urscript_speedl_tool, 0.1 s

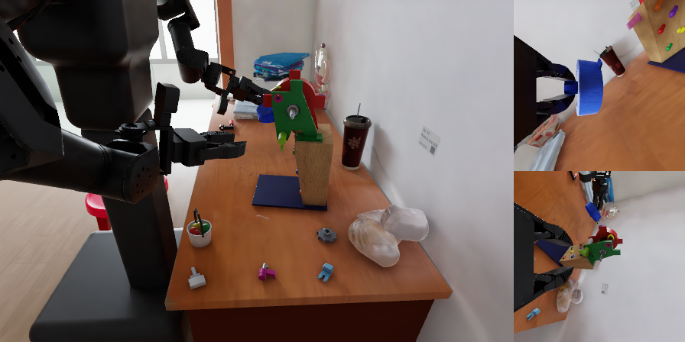R -48 302 635, 80 21 56, 58 0 -82, 48. L 51 365 1134, 91 42 5, -34 67 66, 30. Camera 552, 0 51 86, 100 1 0

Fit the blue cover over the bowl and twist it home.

speedl(in_tool([0.000, 0.000, 0.000, 0.00, 0.00, 0.00]), a=5) # right
rq_move(122) # right
speedl(in_tool([0.071, -0.198, 0.039, 1.06, 0.36, -0.49]), a=5) # left
rq_move(255) # left
